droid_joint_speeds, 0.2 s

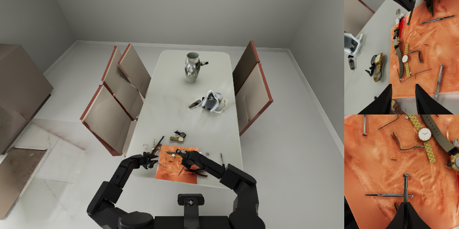R joints -45 21 64 -90 -49 0 72, 439 0 75, 19 34 -92, 85 -52 -1, 4. L joints 28 -43 -33 87 -28 -45 31, 460 191 102, 35 -82 -46, -70 10 -71, 29. Camera -53 43 1200, 64 3 -77, 1 -100 -3

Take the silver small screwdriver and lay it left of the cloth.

[-0.19, -0.16, 0.12, 0.23, -0.11, 0.42, -0.06, 1.00, -0.02, 0.09, 0.00, 0.07, 0.01, -0.02, -0.12, 0.70]
